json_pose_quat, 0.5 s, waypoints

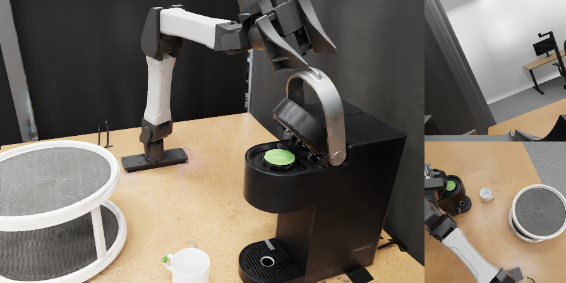R 515 176 446, 98 -7 21, 2 -92 -39, 53. Camera 1026 -206 603, -83 32 -45, 35 93 1
{"arm": {"position": [0.515, 0.176, 0.446], "rotation": [0.131, -0.611, 0.148, -0.767], "gripper": 0.053}}

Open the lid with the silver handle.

{"arm": {"position": [0.519, 0.236, 0.427], "rotation": [-0.033, -0.635, -0.041, -0.771]}}
